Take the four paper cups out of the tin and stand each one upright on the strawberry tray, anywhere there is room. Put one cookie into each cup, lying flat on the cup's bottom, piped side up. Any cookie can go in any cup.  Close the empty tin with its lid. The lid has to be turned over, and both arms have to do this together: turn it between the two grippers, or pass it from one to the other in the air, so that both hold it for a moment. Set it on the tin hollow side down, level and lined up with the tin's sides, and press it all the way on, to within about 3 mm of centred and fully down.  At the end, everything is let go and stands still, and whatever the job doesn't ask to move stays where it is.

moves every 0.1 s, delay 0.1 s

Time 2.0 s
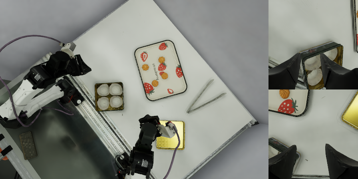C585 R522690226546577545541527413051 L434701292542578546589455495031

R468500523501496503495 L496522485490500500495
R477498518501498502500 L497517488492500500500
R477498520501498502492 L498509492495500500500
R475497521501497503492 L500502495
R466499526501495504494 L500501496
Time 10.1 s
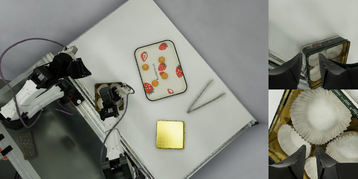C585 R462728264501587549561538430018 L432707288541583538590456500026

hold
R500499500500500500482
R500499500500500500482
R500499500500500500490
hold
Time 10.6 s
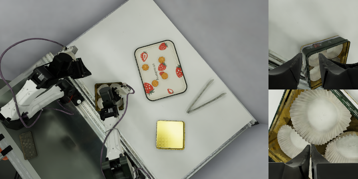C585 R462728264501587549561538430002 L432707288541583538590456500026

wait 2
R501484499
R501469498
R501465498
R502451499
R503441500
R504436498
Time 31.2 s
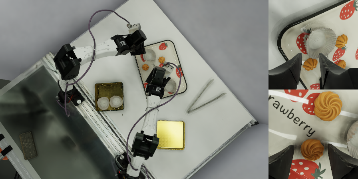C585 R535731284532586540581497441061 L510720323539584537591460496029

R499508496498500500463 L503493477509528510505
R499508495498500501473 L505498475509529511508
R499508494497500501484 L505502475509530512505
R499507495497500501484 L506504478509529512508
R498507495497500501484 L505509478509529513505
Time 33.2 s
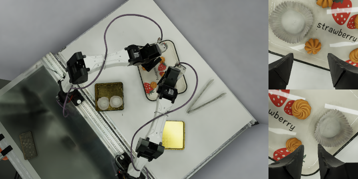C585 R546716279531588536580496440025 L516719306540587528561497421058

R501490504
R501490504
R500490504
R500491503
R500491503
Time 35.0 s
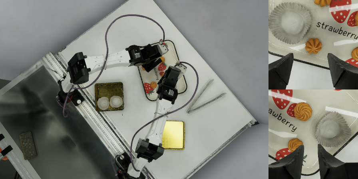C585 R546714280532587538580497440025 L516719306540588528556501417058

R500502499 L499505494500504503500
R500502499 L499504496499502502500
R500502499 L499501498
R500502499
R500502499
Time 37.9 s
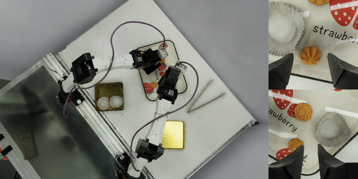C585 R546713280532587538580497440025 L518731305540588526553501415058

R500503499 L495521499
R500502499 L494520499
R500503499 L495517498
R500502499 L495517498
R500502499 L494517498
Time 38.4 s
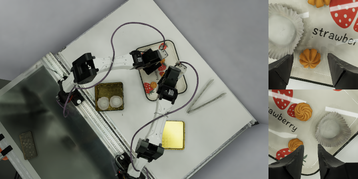C585 R546713280532587538580497440025 L519732305540588527553501415058

R500502499 L494517498
R500502499 L494515498500500502466
R500502499 L496509499500500502466
R500502499 L495508499500500502474
R500502499 L494508498499500503484
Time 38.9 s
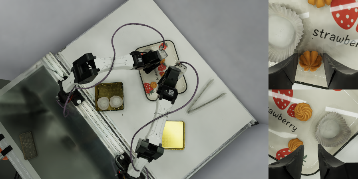C585 R546713280532587538580497440025 L519734305541587527553501415041

R500502499 L494508498499500503484
R500502500 L494508498499500503484
R500502499 L494493498
R500502499 L494478498
L494474498
R490502500499500500521 L495460500
R479502501499500500521 L501446503
R470502502500499499516 L504434506501500497490
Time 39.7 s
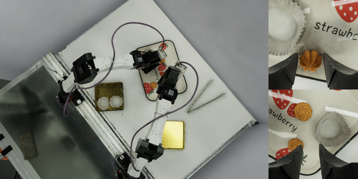C585 R545714280532587538580497440037 L516732304536590525553503415041

R474498503 L504442504501500496490
R478490506504499499516 L504455515501501497490
R487478509508501498516 L503467524
R490475510509502497512 L506470533502501497490
R490474508508502497500 L507478534502501498490
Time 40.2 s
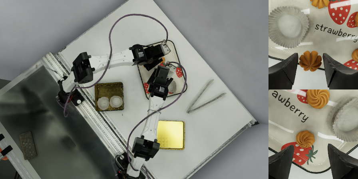C585 R535721279530590533581494442061 L519719308538589526554501416041

R490473509508501497500 L503487524
R494474509508500497500 L503489515501503500490
R499475507507501498500 L503488511501504499490
R502476506507501498500 L505485509501504498490
R503476506507501498500 L507483511501503497490
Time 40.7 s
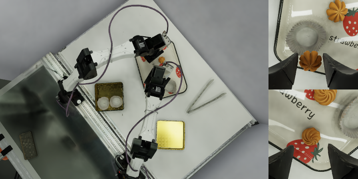C585 R531721280530589534582494442061 L520719317537589527555502417041

R503476506507501498500 L507484512502503497490
R503477506507501498500 L504485513502502498490
R502483505505501499500 L503485512502502498490
R501494502 L504485509501502498490
R500503500 L503485506501503498490
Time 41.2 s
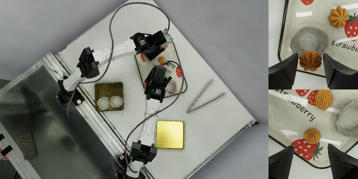C585 R532713281532586540581497441061 L521719321538589527555502416041

R500507499 L503484504501503498490
R500507499 L502485502502502498490
R500507499 L503484502502502498490
R500507499 L503484502502502498490
R500507499 L503484502502502498490
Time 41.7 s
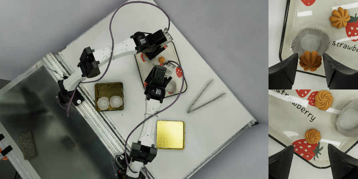C585 R532713281532586540581497441061 L521719321538589526554502416041

R500506499 L503486502502502498490
R500506499 L502491501
R500506499 L500496500
R500506499 L500497500
R500506499
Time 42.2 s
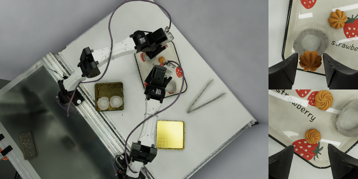C585 R532713281532586540581497441061 L522716322539588527553502415041

R500505499
R500503500
hold
hold
hold
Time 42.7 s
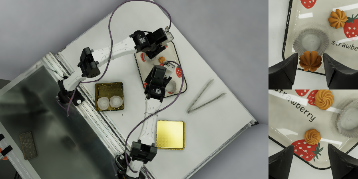C585 R532715281532586539581496441061 L522716322539588527552502415041

R500498500
R500498500
R499498500
R499498500
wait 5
R500511498 L503509503499500501490
R500523497499499500500 L506519505498500502490
R500537497 L506532504496500505490
R500540501 L500547502494500509490
R501530507504499499500 L495546499494500510490
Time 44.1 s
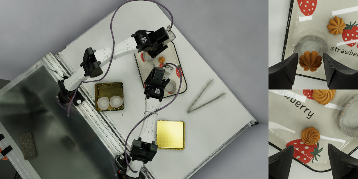C585 R531723279531588535581495441061 L526718324541587527553502415041

R502521510505499499500 L492537497495500508490
R502515511505499499500 L493524497497500505490
R502514509504499499500 L496515498
R500514506 L496515498
R500512503 L496514498
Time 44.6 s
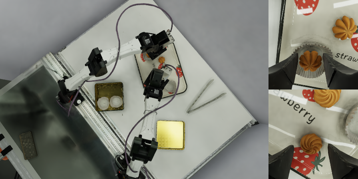C585 R532728280532587538581496441061 L525729324534591524553502415041

R500510502 L497510498
R500508502 L497507499
R500507502 L497507498498500501514
R500507501 L496507498498500501506
R500507501 L496507498498500501505
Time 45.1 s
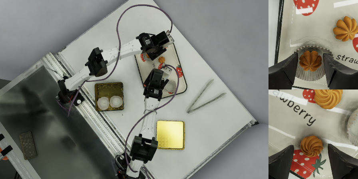C585 R532729280532586539581496441061 L525730324534591523552502415046

R500506500 L496506498
R500503501 L497501499
L501496500
L501494500
L501479500502500497500
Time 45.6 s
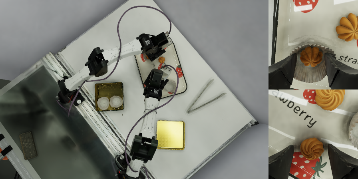C585 R532731281532586539581496442061 L523733323532592522552502415046

L500464500504500494500
L500462500504500494500
L495454495504502493500
L491452491503503492500
L485460487502504494500
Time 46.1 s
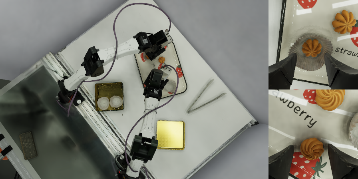C585 R532731281532586539581496442061 L522725322536590523552501415046

L480469481499507495500
L478477477498510495500
L472487472495512497500
L481491479497510498500
L483490479496510497500
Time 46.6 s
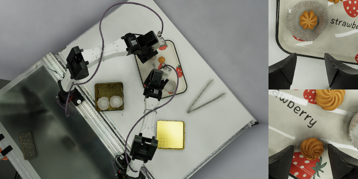C585 R532731281532586539581496442061 L510716314540590517547496412046

L482490477496511497500
L472493470494513499500
L480491477496510499500
L481489477496511498500
L478491475495511498500
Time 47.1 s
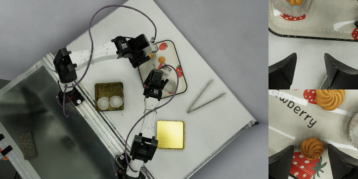C585 R532731281532586539581496442061 L501713306542590507538490408046

L468495469493513500500
L476494476495510500500
L478492475495511499500
L474494472494512500500
L465498466492513502500
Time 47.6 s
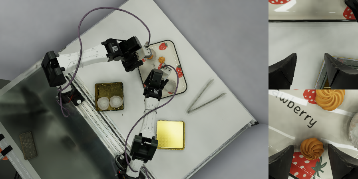C585 R532731281532586539581496442061 L491711298544590498528484405046

L474497473494511502500
L477496469493512501500
L478498463492513502500
L472501454490515503500
L479502447490516503484
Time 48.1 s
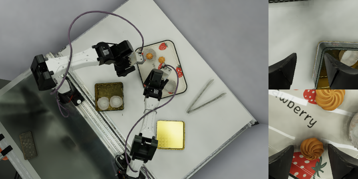C585 R532731281532586539581496442061 L481709288543589486517477404046

L489503444490516503484
L496506442490516503488
L497507457491512503500
L492510460491510504495
L490512465491508503495
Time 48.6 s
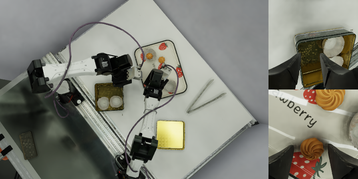C585 R532731281532586539581496442061 L478710272539588472501470405030

L489513464492509503500
L491510464492509502500
L495505471493507500500
L496503477494505500500
L494503480495504500500
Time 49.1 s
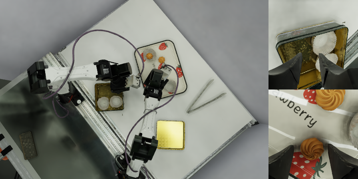C585 R532731281532586539581496442061 L474714263534587465494464407026

L494503482495504501500
L494504483495504501500
L494504484495504501500
L494504484496504501500
L493503484496504501500
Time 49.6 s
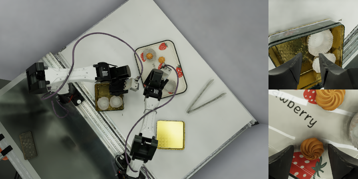C585 R532731281532586539581496442061 L472716260533586461491462408026

L496501486496503501500
L497500489496502501500
L498500491497502501500
L497500491497502502500
L497501491497502502500
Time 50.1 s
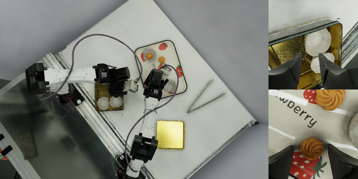C585 R532731281532586539581496442061 L472716258533585460490461408026

L497500491497502502500
L497501492497501502500
L497501495
L497501497
L498502499
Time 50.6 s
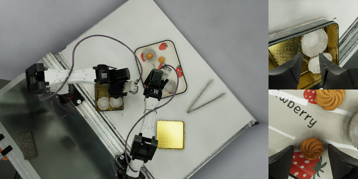C585 R532731281532586539581496442061 L472716257533584458488459410026

L498502500
L498502500
L498502500
L499502500
L499502500
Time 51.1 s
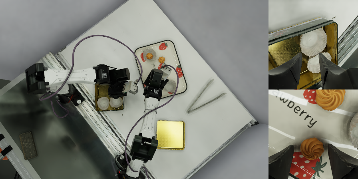C585 R532731281532586539581496442061 L471716256532584457489458410026

L500502500
hold
hold
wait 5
R499500498 L500511501
R498499497 L500521500
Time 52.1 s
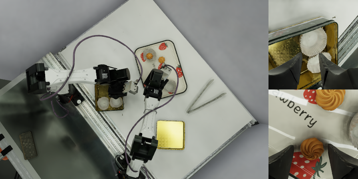C585 R532731281532586539581496442061 L471716256531585457489458410026

R498499497500500500463 L501532500
R499500497500501500463 L505535500
R500500497500501500473 L509527501501500496500
R500499497500501500484 L512519502502500495500
R500499497500500499484 L513511502502500494500
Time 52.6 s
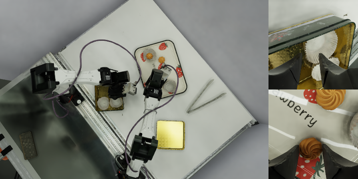C585 R532731281532587539581496442042 L468728255527586456491457410026

R500500497500500499484 L511508503502500494500
R500485497 L508505503501500496500
R501471498 L506503503501500497500
R502457498 L507501503501500497500
R503442501 L506499503501500497500
